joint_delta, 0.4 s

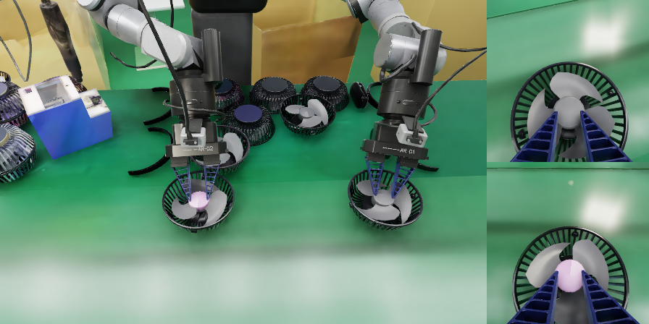R joints -47 -20 46 -77 -4 61 -33, 548 -69 56, 72 4 -70, 5 -100 0, 33. L joints -28 33 -4 -72 45 46 107, 557 308 56, 69 -20 -70, -26 -96 1, 31. Camera 983 5 610, -69 3 -72, 4 100 0

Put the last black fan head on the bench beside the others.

R493484490450487543493487 L505517510447489539467489
